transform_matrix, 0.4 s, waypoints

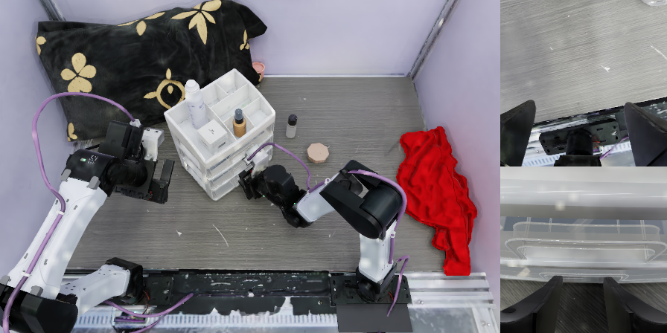R 321 11 36, 71 61 -36, 65 -76 0, 41. L 200 248 192, 40 -11 -91, -26 -97 0, 87. Camera -174 -10 966, 49 1 -87, -1 -100 -1
right matrix: 0.271 0.650 0.710 0.321 0.235 -0.760 0.606 0.011 0.933 0.003 -0.359 0.036; gripper: 0.041
left matrix: 0.878 -0.255 0.405 0.200 -0.233 -0.967 -0.105 0.248 0.418 -0.002 -0.908 0.192; gripper: 0.087

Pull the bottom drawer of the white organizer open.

right matrix: 0.272 0.649 0.711 0.329 0.235 -0.761 0.605 0.017 0.933 0.003 -0.359 0.035; gripper: 0.046
left matrix: 0.878 -0.255 0.404 0.200 -0.232 -0.967 -0.105 0.248 0.418 -0.002 -0.909 0.192; gripper: 0.088
